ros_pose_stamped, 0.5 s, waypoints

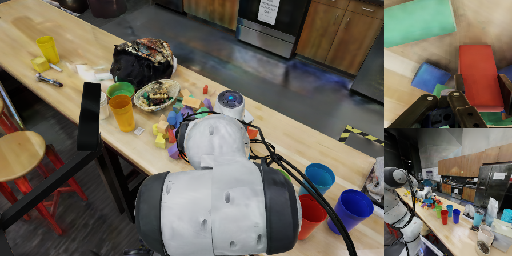R 429 162 63, 24 6 -97, -26 96 0, 36. Camera -196 -18 871, 61 31 -73, 44 -90 -1
pose: {position: {x: 0.4287, y: 0.1616, z: 0.0634}, orientation: {x: -0.131, y: 0.984, z: 0.016, w: 0.123}}
gripper: {position: 0.0364}

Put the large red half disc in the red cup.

pose: {position: {x: 0.3895, y: 0.1290, z: 0.2027}, orientation: {x: -0.151, y: 0.981, z: 0.020, w: 0.122}}
gripper: {position: 0.0004}
